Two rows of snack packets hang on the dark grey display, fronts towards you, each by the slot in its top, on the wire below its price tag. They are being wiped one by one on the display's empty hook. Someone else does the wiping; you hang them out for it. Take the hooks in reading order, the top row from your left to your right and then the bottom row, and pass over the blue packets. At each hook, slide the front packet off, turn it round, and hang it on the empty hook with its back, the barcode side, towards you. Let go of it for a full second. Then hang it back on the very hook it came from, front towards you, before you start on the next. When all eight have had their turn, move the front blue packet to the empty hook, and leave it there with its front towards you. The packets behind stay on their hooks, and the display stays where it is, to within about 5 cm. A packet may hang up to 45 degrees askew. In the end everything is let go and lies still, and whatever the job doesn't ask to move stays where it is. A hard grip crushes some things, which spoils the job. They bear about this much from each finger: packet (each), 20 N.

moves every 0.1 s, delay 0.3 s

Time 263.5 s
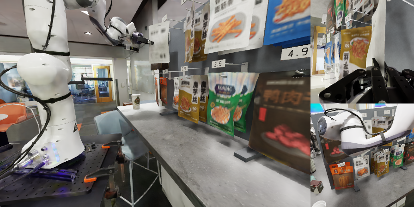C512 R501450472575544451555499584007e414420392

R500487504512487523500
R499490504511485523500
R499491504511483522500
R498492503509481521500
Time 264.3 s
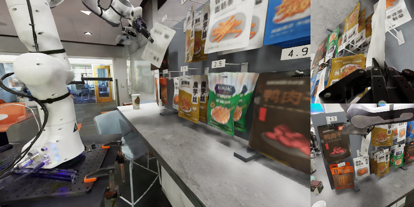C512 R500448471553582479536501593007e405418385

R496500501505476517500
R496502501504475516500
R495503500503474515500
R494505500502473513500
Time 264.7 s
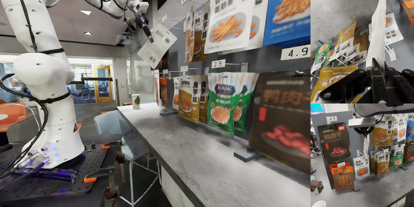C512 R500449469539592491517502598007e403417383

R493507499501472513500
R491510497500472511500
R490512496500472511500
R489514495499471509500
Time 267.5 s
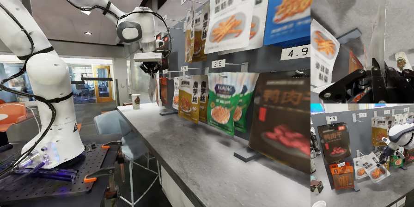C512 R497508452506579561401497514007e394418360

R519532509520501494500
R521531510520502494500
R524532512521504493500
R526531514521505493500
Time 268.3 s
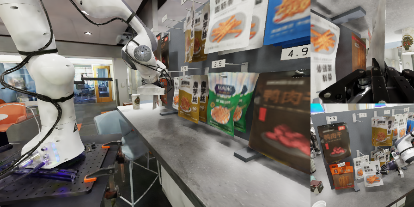C512 R502528454514545588402496517007e412417366

R526500515505501495500
R525499513503501496500
R523497512502500496500
R522496512501500496500
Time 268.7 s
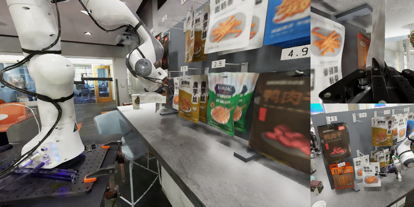C512 R506531455517540590402497520007e419418372

R521495512501500497500
R521496512501500497500
R520496512502500497500
R519496512
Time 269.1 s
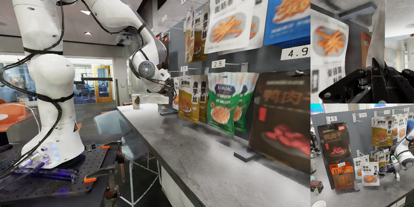C512 R509532457518539590402498520007e422419376

R516496510
R514496509
R512496508
R511495508
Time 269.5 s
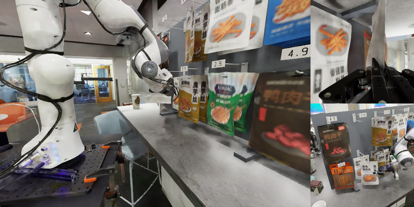C512 R512532458518539590402498520007e423419378

R510495507
R510495507
R509496506
R506498505
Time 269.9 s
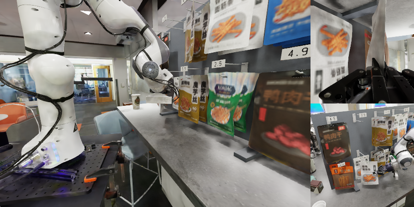C512 R513532458518539590402498520007e424419379

R503500503
hold
hold
hold
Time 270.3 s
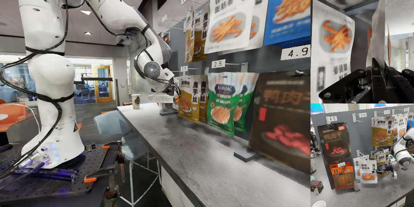C512 R515531460519537591402500520007e425420380

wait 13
R502499501
R505499502
R509499504
R512500505
R515501506
R517503507
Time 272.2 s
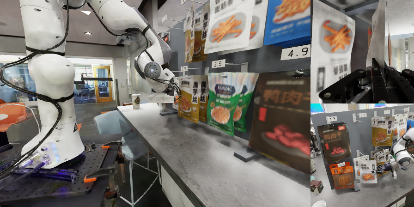C512 R516531460519537591402500520007e426420380

R515505506
R515508506
R515510506
R515510506
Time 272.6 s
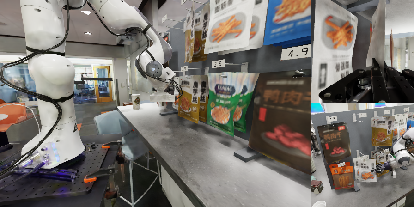C512 R518529461519536591402501520007e426420381

R515511506
R515512506
R514511505499501503500
R511510504
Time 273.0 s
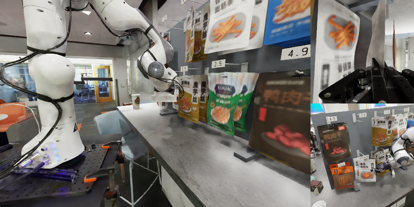C512 R520530462519536591402502520007e428421383

R509508503
R508507503
R507506503
R507506503
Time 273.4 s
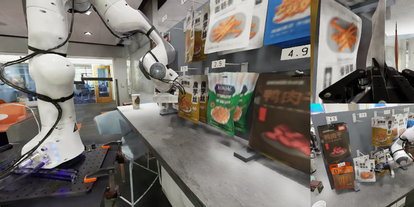C512 R521531463519537591402502520007e429422384

R506506502
R505505502
R503503501
hold
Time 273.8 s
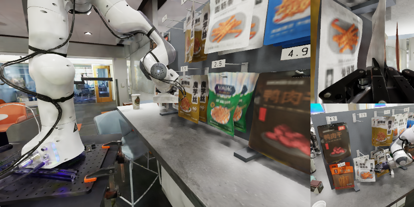C512 R522532463519537591402500520007e430422385

hold
hold
R498499499
R498499499
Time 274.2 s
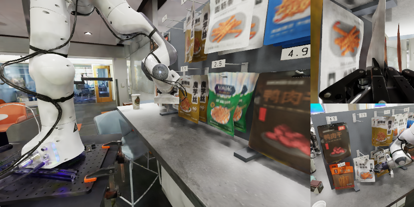C512 R524533464519538591402499520007e431423387

R498499499
R498499499
R498499499
R498499499
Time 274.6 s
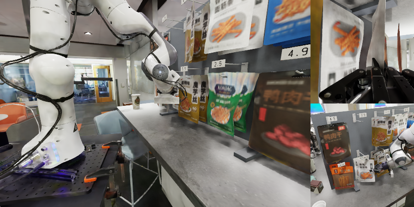C512 R524533464519537591402499520007e431423387

R498499499
R498499499
R498499499
R498499499
R498499499
R499499499
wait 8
R500501500500500499527
R500500500500500499527
R500500500500500500524
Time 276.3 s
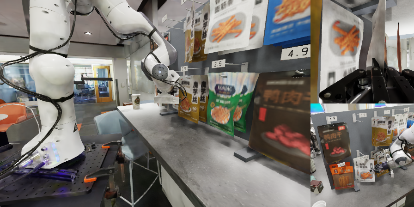C512 R523533464519537591402499521007e431423386

R500501500500500500515
R499502500499500500506
R499503500
R499502500
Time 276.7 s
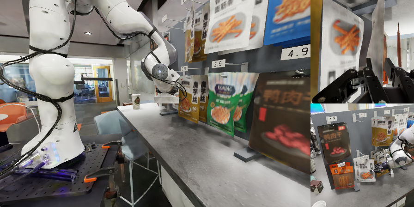C512 R523532464519537591402499521031e431422386

hold
hold
hold
hold
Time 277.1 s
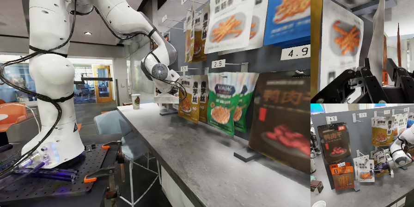C512 R523533464519537591402499521034e431422386

hold
R500491500499499500500
R500482500497499500500
R500468500495499501500
R500456501493500502500
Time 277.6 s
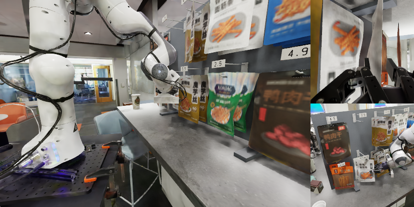C512 R523533464519538591402500521034e430422386

R501449502493501503500
R501447503493502503500
R503455502494504504500
R505465502495505504500
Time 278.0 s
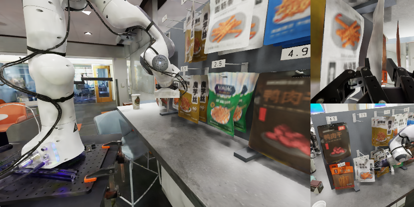C512 R524524463519544588402502520034e425420380

R510478501497508504500
R514488501498511503500
R516495501499512503500
R517497502500512503500
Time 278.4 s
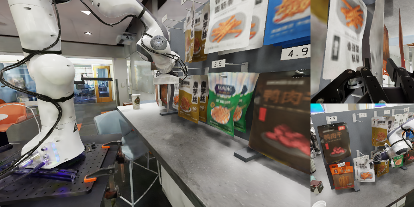C512 R525511462522548585403502524034e418418374

R511491500500509503500
R505484497501506503500
R499476492501503503500
R494472487
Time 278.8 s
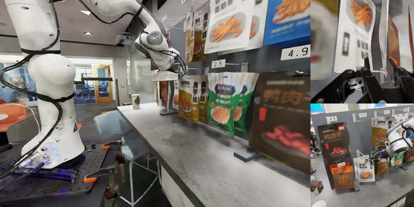C512 R529509461531550581406502534034e416417372

R486474480
R479478473
R470487467500500503500
R463494464500499503500
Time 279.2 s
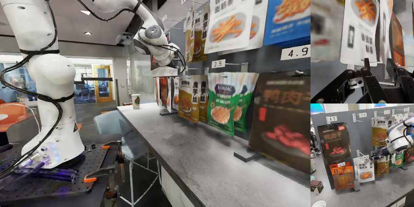C512 R529503459533550580407502536034e413417369

R466498471500499503500
R464492480498498504500
R463484488495497505500
R466471501491496506500
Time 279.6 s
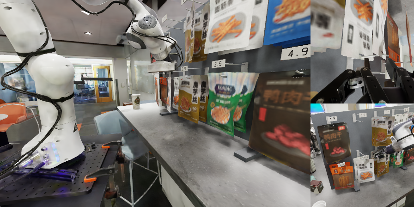C512 R522499448532551580407503536034e403418359

R470460511488496507500
R474451521485496509500
R477447528483497510500
R483444533481498511500
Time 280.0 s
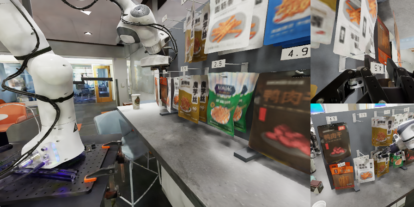C512 R514493446529557577406503533034e395419353

R487444536479500511500
R491446539477503512500
R495447542476505512500
R500450546476508513500
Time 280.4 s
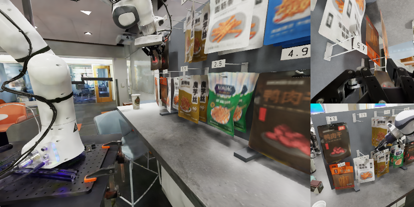C512 R505475455523570568404504528034e386420355

R505451549476511514500
R509456550478516514500
R513460550480519514500
R516469546483523513500
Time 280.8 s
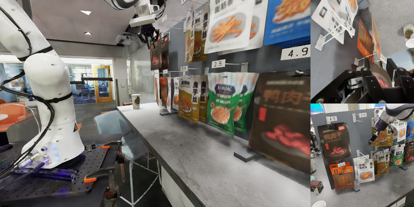C512 R498457467519584550405504529034e389419364

R518476541486525513500
R520485534490528511500
R520492529493529510500
R518500523495530508500
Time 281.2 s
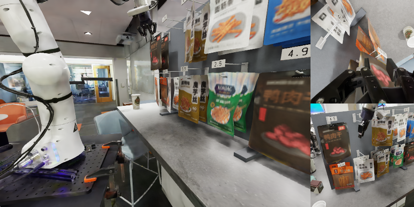C512 R495443481519594529411503546034e404417377

R515505518497530507500
R513511512499530505500
R512515507500530503500
R512520500500530501500
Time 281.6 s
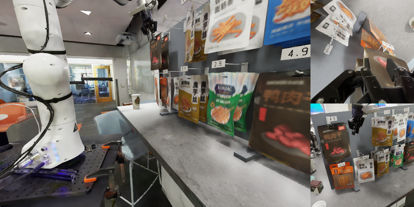C512 R498440488520596520425502566034e415419386

R511523497501530499500
R512529492502530497500
R511533487502530495500
R509535479501530493500
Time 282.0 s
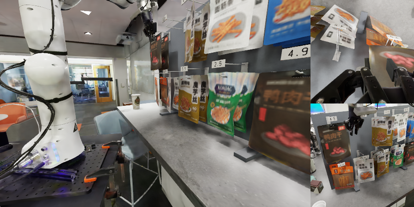C512 R500442490524596516445500583034e418420388

R507536473501529492500
R506537468501529491500
R505539464501528489500
R506540458500528488500
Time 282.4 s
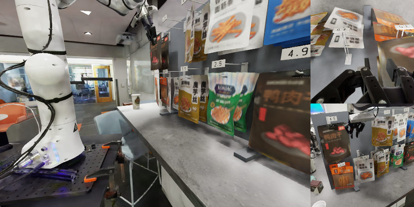C512 R504449488534593511472499596034e414419386

R507541454500527487500
R507541451499526486500
R507540449499525486500
R505532457499519489500
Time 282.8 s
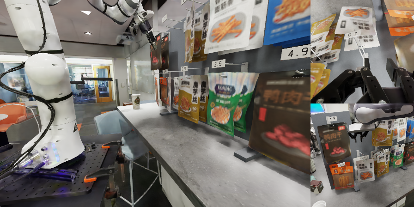C512 R505456481545589503494499600034e407417382

R505530457498517489500
R506528454498517488500
R507527456498516488500
R506528453497515488500
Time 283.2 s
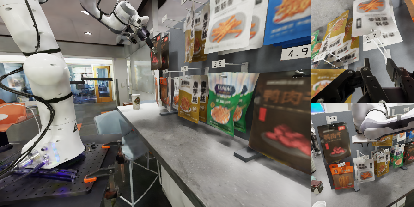C512 R506466471556582492514500599034e399417377

R506526453497514488500
R506523455497513489500
R505520459498511490500
R506517465499509492500
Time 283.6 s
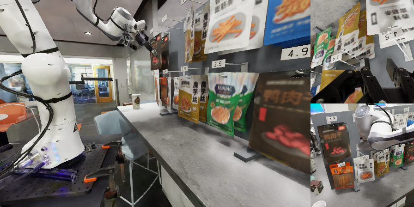C512 R507472460564575482526501596034e393417375

R507514471499507493500
R507511475499506495500
R507510479499505496500
R507508482500505496500
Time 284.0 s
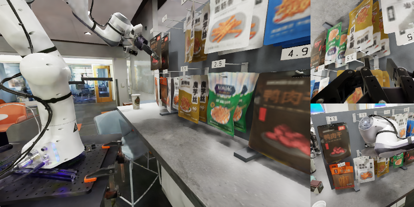C512 R507478450568568475534501594034e388418373

R507508484500504497500
R507508485500504497500
R507508486500504497500
R506506487500504497500
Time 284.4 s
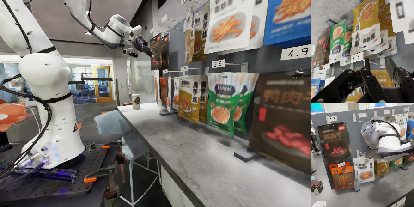C512 R508480445570565472537501593034e386419373

R505505490500504498500
R505504492500503498500
R505503493500503499500
R505503494501503499500
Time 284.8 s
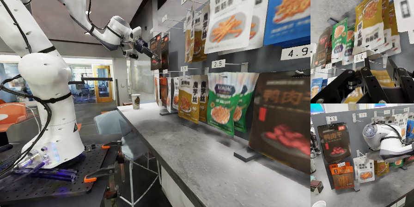C512 R509481443571564471538501593034e385419372

R505502494501503499500
R505502495
R503502497
R502502500
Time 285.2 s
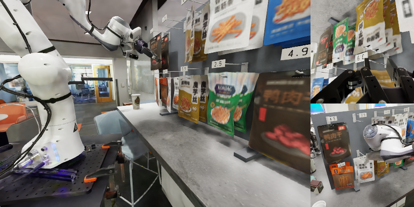C512 R509482442571563470539500592034e385419372

hold
hold
hold
hold
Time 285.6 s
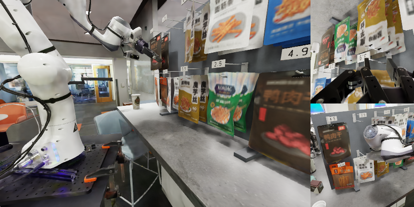C512 R510482441571563469540500592034e385419373

hold
R507506500500500501526
R513511499500500501526
R524519497500500500523
R533526496500500500513
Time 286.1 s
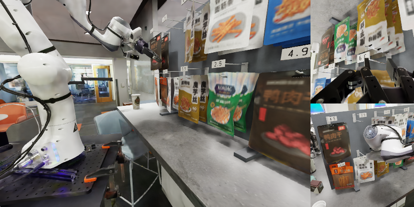C512 R510482441571563469540500592037e386419373

R532527497
R534529498
R536528500
R538526501
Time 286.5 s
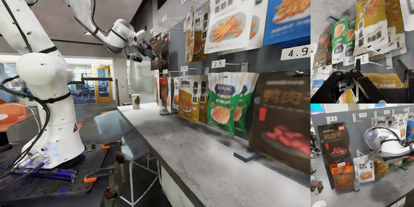C512 R517488439572562469540500592060e390418376

R541526502
R543526503
R535520504
R533519504
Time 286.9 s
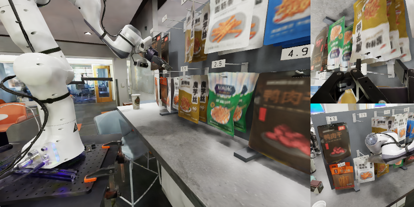C512 R526496438572562469540500592060e398417379

R532519504
R529519502
R527520500
R522518498
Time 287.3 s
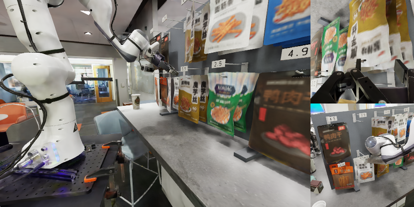C512 R535503438572562469540500592060e409417382

R518516497
R512511495
R507507494500500499500
R502502492499500497500
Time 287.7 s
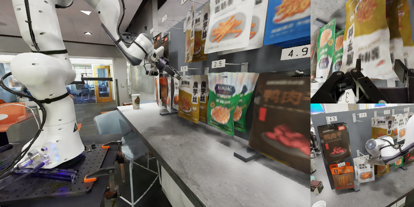C512 R541510437571563469540500592060e417418383

R497499490498500495500
R493499487498500494500
R490498484497500494500
R487497482497501492500
